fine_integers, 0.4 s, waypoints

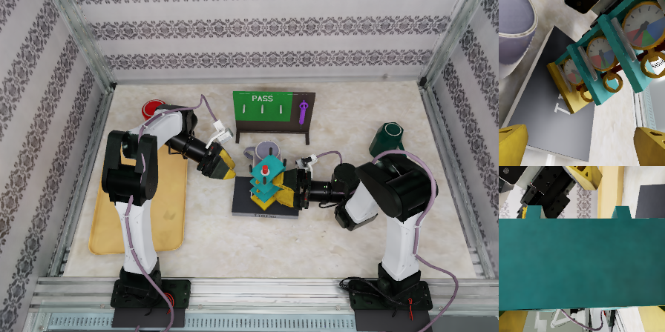R 254 -25 107, 10 99 -5, 1 -5 -100, 75. L 310 101 117, -29 -84 -46, -76 -9 65, 73. Camera -185 17 963, 51 3 -86, 1 -100 -3
25405,-2502,10661,-16198,714,-889,7515,31037,10131,11733,17609,-10609,2642,7304

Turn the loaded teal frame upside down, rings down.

24936,-1430,10828,-16075,378,-303,7546,31037,10165,11671,17621,-10668,2679,7316
